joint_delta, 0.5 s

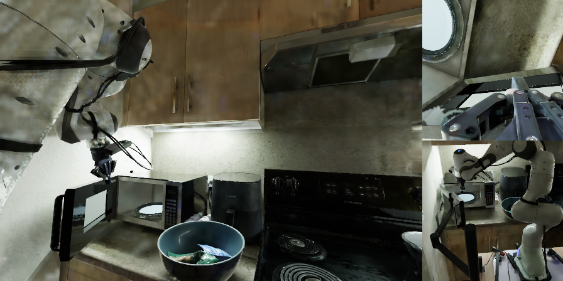R joints -22 19 68 -116 -42 134 -34, 502 409 284, 33 6 -94, -91 -23 -34, 0. Camera -44 -309 423, 92 37 7, 37 -93 2

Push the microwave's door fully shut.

R660584460669556325486499
